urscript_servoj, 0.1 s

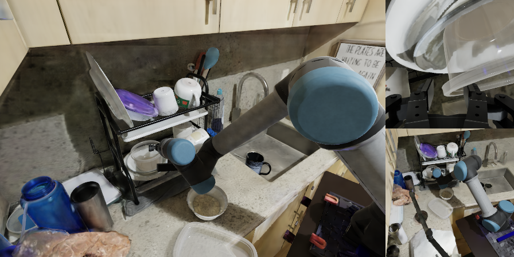R joints -152 -44 93 -191 -124 218, 695 361 150, 83 -20 -52, 34 92 20, 36. Camera 103 652 632, 67 -52 -52, -62 -78 -1
servoj([-2.6558, -0.7609, 1.6283, -3.3310, -2.1699, 3.8061])
rq_move(148)

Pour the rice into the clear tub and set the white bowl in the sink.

servoj([-2.6559, -0.7609, 1.6283, -3.3319, -2.1694, 3.8065])
